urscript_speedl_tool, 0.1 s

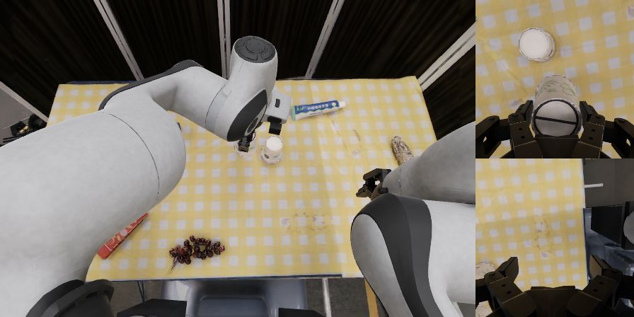R 258 544 88, -1 100 -4, -7 -4 -100, 85. L 29 670 329, 0 100 0, -21 -1 -98, 56. Camera 853, 0 93 37, 100 0 0

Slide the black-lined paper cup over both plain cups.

speedl(in_tool([0.000, 0.000, 0.000, 0.00, 0.00, 0.00]), a=5) # right
rq_move(0) # right
speedl(in_tool([0.072, -0.045, 0.001, 0.00, 0.00, 0.00]), a=5) # left
rq_move(86) # left
